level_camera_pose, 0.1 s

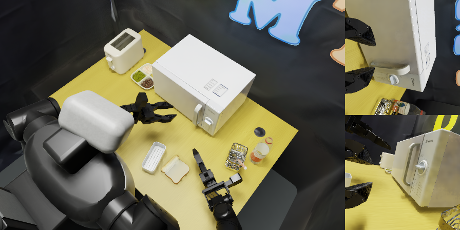R 99 1088 434, -34 15 93, 28 96 -6, 37. L -3 1010 612, 87 37 31, 34 0 -94, 44. Camera 1194, -1 86 50, 100 1 0
R525772358466515593528596494037 L499753403587537531534500406044

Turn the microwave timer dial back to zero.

R527771360478507597526596499038 L499753403587537531534500406045
